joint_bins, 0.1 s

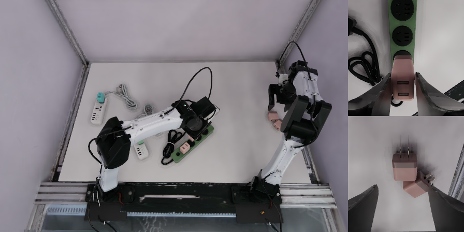R joints -22 121 101 -62 -3 -18, 385 -457 80, 17 -1 -98, -5 -100 0, 66. L joints -57 112 93 -50 -3 -10, 232 -53 112, 24 -29 -93, -73 -68 2, 26. Camera -152 10 945, 49 3 -87, 1 -100 -3

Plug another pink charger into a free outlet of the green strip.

128 129 125 132 128 128 203 128 128 125 130 128 128 0
